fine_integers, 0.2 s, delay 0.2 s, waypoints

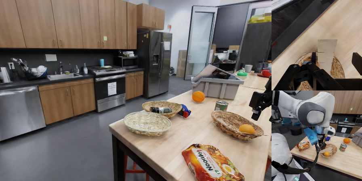R 227 -125 145, 6 12 -99, 46 88 14, 68. Camera 64 498 393, 84 -44 -31, -46 -89 1
22740,-12464,14457,7492,30141,2107,6784

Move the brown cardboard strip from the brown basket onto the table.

22557,-12820,14057,7286,30184,1973,6833
